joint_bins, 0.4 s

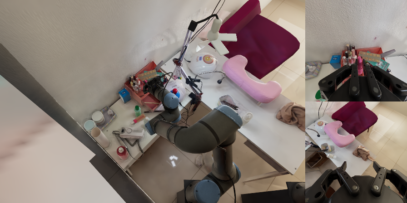R joints -73 -55 -113 -76 82 15, 379 -365 417, 46 0 -89, -1 -100 0, 87. L joints -52 -116 -117 22 87 0, 644 617 195, 71 48 -51, 57 -82 2, 18. Camera -54 558 1281, 46 2 -89, 2 -100 -1

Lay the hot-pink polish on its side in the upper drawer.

128 128 128 128 128 128 254 130 145 124 90 128 131 1
